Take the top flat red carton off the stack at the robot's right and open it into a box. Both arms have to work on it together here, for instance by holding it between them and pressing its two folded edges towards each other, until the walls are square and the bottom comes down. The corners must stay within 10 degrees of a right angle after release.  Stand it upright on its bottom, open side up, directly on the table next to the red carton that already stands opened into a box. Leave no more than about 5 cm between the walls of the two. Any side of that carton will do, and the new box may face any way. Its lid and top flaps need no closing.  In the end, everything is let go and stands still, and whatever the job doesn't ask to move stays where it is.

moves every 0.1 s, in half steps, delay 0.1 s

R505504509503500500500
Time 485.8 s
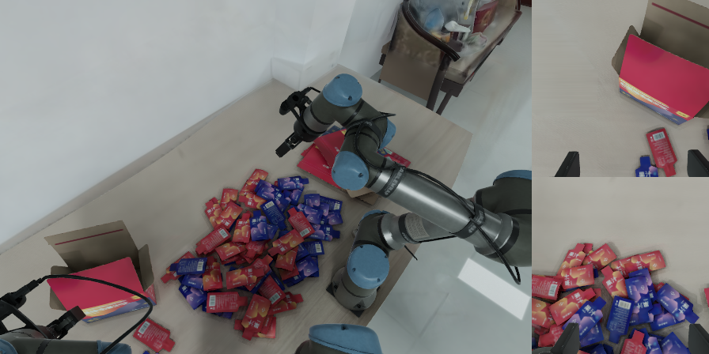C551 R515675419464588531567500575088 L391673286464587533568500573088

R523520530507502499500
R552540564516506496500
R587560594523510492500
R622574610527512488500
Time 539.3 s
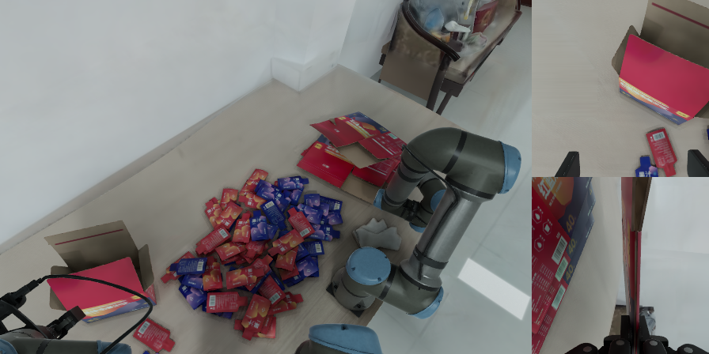C551 R641731471491520598498402520007 L391673286464587533568500573088

R483484543493500501493
R476478550492500500493
R468474557489500500493
R460470562487500501493
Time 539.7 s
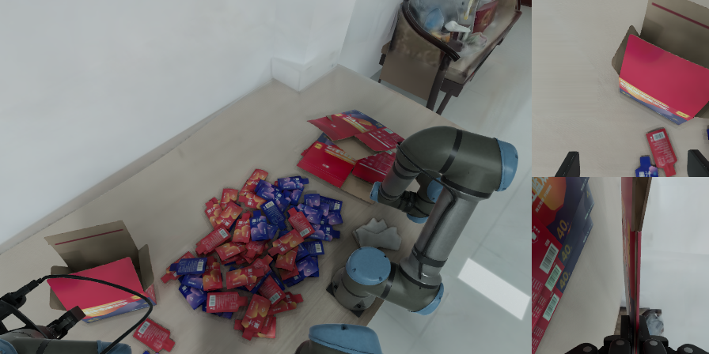C551 R637728479490525596499403525007 L391673286464587533568500573088

R451466565486500500493
R441462566485498498493
R433456563483498497493
R424452557483498497493
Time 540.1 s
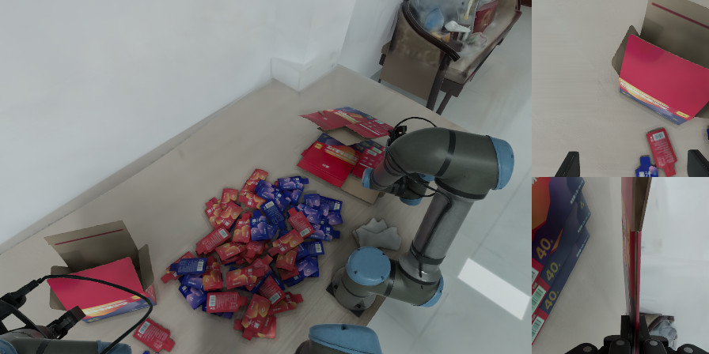C551 R628723490490535593498406535007 L391673286464587533568500573088

R418448550483498494493
R409444541482498492493
R406438531482498489493
R402434518481498488493
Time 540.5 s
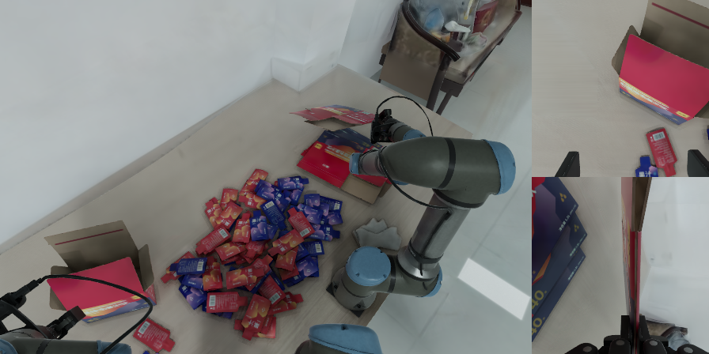C551 R613714499491546588494411545007 L391673286464587533568500573088

R402430507481496485493
R403428492482496484493
R404424480485496481493
R411422466487496480493
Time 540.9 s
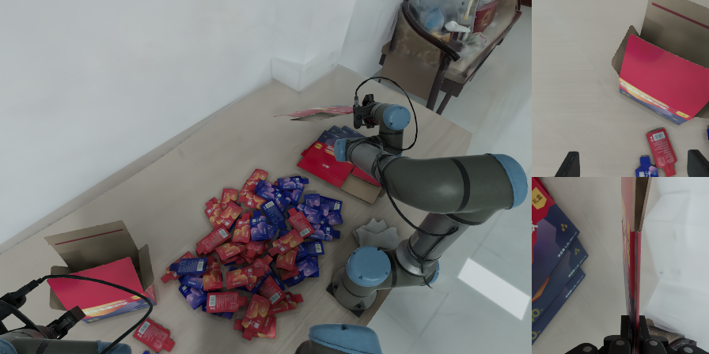C551 R595701500494557582485418556007 L391673286464587533568500573088

R417420455485494478493
R428420444488494478493
R438420437489492477493
R449422430492492477493
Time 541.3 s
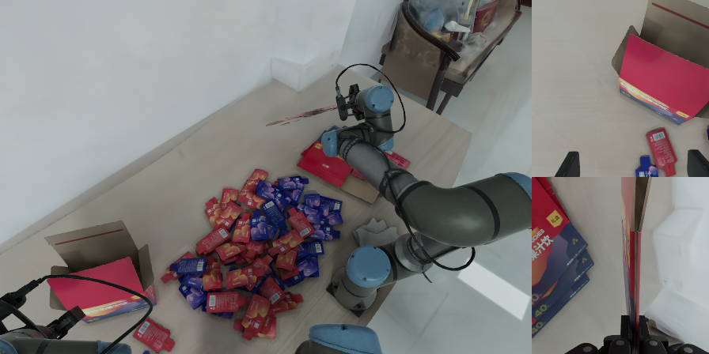C551 R580688491499565576472427562007 L391673286464587533568500573088

R457422428494492476493
R470426427497494476493
R480428429497494476493
R490434430498492477493
